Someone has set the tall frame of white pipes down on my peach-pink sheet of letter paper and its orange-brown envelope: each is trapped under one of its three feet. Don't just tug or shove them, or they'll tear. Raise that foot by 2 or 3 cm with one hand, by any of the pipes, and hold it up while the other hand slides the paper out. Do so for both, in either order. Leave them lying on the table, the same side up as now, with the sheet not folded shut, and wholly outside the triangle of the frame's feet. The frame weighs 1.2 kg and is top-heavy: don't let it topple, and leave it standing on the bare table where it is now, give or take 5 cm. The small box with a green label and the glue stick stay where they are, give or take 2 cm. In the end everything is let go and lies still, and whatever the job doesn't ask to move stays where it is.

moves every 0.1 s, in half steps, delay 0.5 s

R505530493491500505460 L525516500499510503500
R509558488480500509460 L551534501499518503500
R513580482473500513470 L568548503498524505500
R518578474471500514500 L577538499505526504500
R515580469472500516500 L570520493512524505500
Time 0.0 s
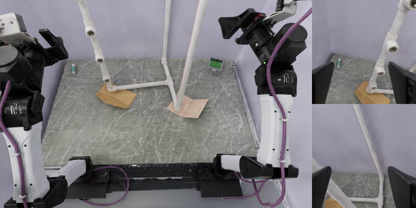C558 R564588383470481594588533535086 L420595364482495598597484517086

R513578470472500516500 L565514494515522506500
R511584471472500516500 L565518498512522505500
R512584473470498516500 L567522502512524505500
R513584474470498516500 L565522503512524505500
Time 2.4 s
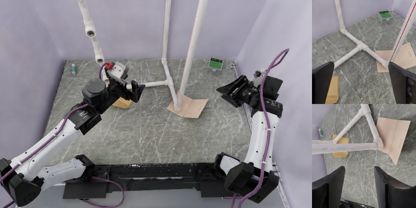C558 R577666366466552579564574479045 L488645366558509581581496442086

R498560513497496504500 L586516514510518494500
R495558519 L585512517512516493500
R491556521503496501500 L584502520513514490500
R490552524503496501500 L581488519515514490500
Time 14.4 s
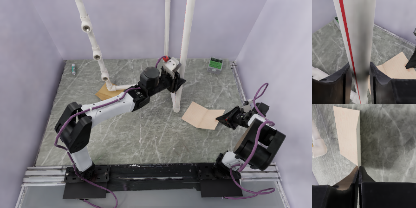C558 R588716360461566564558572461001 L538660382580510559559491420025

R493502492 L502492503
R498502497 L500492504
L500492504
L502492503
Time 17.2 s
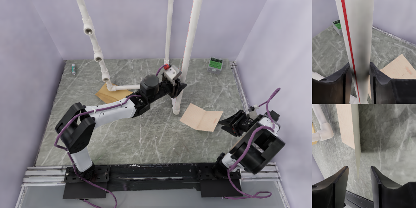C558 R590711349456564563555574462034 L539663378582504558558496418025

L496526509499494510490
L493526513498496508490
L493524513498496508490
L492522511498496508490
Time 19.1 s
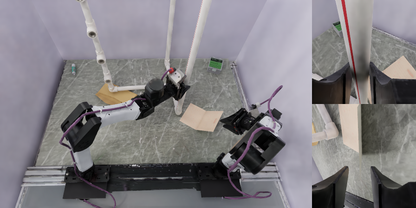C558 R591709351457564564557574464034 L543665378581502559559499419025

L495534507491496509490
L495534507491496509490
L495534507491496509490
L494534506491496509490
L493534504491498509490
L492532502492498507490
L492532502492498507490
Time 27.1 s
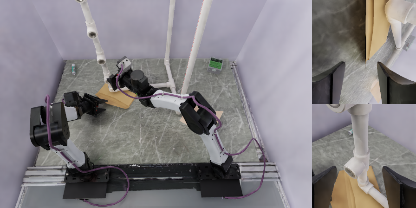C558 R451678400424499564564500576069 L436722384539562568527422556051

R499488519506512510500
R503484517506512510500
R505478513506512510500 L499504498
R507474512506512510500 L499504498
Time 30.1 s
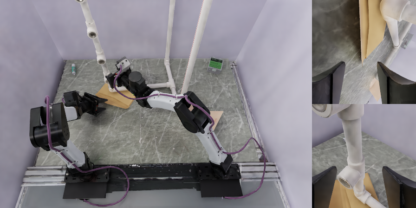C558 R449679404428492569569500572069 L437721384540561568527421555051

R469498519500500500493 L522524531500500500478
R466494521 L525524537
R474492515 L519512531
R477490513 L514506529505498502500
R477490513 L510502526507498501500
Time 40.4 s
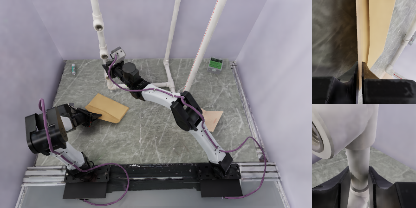C558 R442671412428488568568505573025 L431727370541561568527421555011

R488548495500502488490 L498458460496506497500
R491544496499504489490 L503460469496508497500
R495538498498504492490 L504470482497506499500
R496536500498504492490 L504474486497506499500
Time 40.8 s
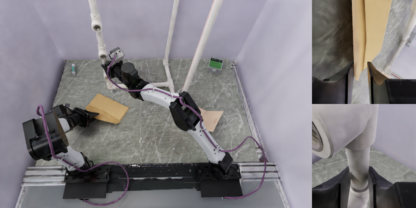C558 R440673412428489568568504573025 L427723367538561570526420555020

R496536500498504492490 L503476489
R496536500498504492490 L498472492
R496536500498504492490 L495470496
R496538500498504492490 L497472495
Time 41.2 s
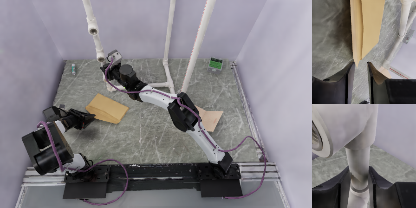C558 R438676411427490567568502574025 L425717362538561570526421555020

R496538500498504492490 L500472496
R496536500498504492490 L500472496
R497536499498504492490 L499476498
R497534499498504492490 L500482500
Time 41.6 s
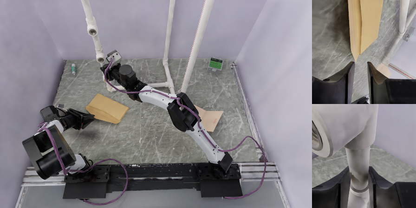C558 R438676411427490567567501574025 L425715360539562568526421556020

R497534499498504492490 L500486500
R497534499498504492490 L501488502
R500532500498504492490 L500488504
R501528502496506493490 L498486505
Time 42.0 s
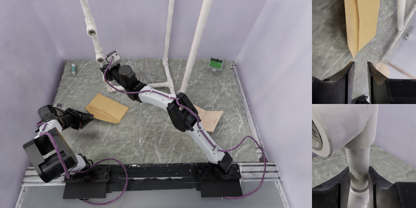C558 R438677411426491567567500574025 L424712359540562568527422556020

R505520504497506495490 L498488505
R508512507496506497490 L499492503
R509508509496506500490
R509506509496506500490
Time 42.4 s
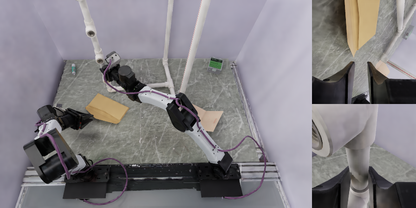C558 R437678411426491567567499574025 L425712358540562567526422557020

R509506509496506500490
R509506509496506500490
R509506509496506500490
R508506507497506499490
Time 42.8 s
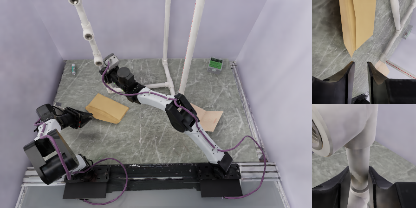C558 R436680410425493566566498575025 L424710359540561568527421555020

R507506505
R506506503
R504506503
R503506501
R503506501
R503506501
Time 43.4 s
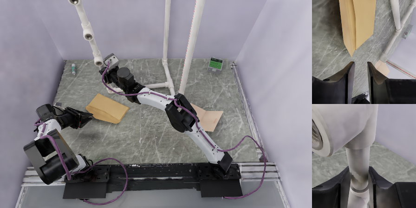C558 R436680410426493567567498574025 L424710359540561568527421555020

R503506501
R503506501
R503506501
R503506501
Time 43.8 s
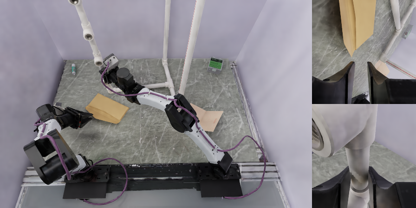C558 R436680410427493568568498573025 L424710359540561568527421555020

R503506501
R503506501
R503506501497498499540
R503506501497498499540
R503504501499498498540
R499504498505496493512
R497504495507496492508
R496502493507496492500
R496502493507496492500
R496498493506496494500
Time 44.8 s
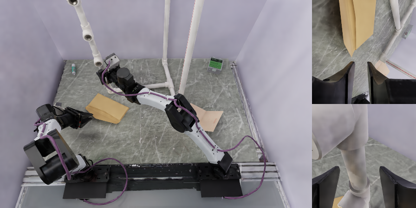C558 R436680410428493569569503572062 L424710359540561568527421555020

R494496494504496495500
R515498478
R535498460
R551492447
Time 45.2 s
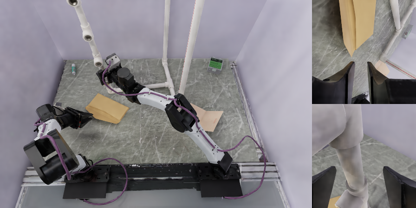C558 R437681411428493569569502572072 L424710359540561568527421555020

R548470446504500507500
R531460457507500512500
R525466466506500510500
R519478473505500509500
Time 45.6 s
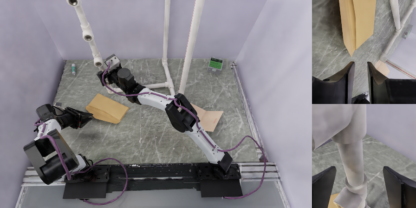C558 R438683409427496568569499573072 L424710359540561568527421555020

R518494474
R511496475
R509494479
R505492481
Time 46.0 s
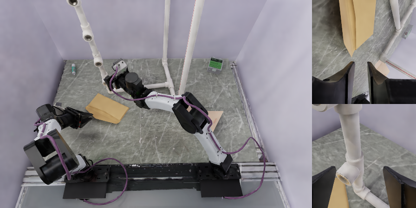C558 R447681402427496568569498573072 L424710359540561568527421555020

R504494479
R503496480
R503498480
R497500483
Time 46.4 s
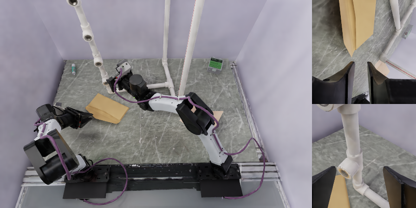C558 R452679399427495568569498573072 L424710359540561568527421555020

R495502487
R491504489
R490506490
R491508491
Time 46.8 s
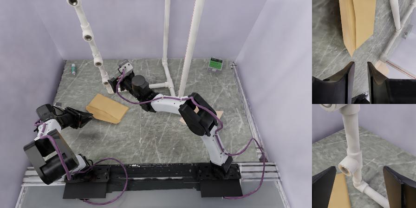C558 R454678397427494568569498573072 L424710359540561568527421555020

R491506491
R492508493
R495508496
R498510501
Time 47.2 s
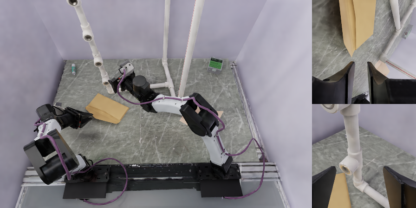C558 R454677397427493568568498573072 L424710359540561568527421555020

R502510503
R502510503
R502512503
R501512502
R501510502
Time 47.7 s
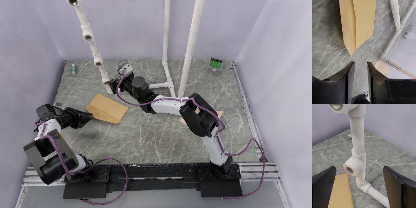C558 R453677395427492567568498574072 L424710359540561568527421555020

R499510503
R499508503
R499508503
R499508503
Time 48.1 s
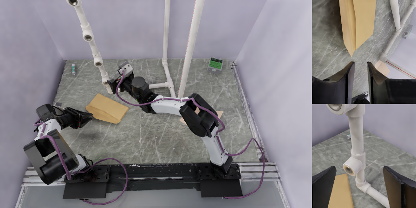C558 R453677395427492568568498573072 L424710359540561568527421555020

R499508503
R498506501
R498506501
R498506501
R498506501
R498506501
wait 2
R499496498
R499496498
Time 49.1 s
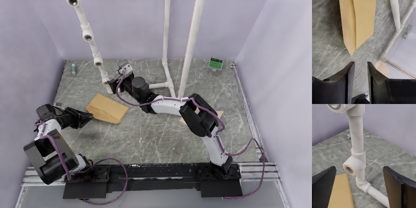C558 R453677395427492568568499573072 L424710359540561568527421555020

R499496498
hold
hold
hold
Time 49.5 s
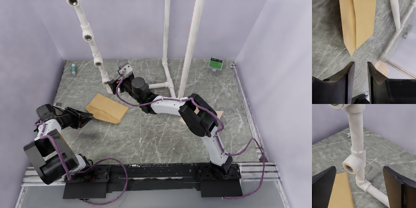C558 R453678395427493568568499573072 L424710359540561568527421555020

hold
R500496500
hold
hold
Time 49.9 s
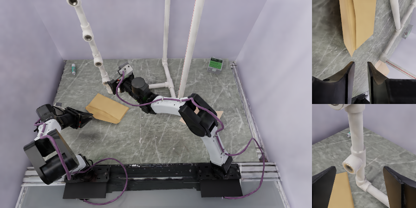C558 R453678395427493568568499573072 L424710359540561568527421555020

hold
hold
hold
hold
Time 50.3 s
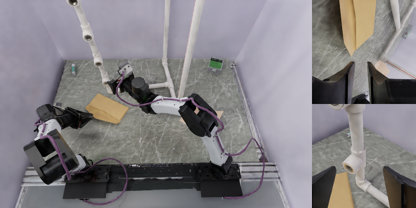C558 R453678395427493568568499573072 L424710359540561568527421555020

done
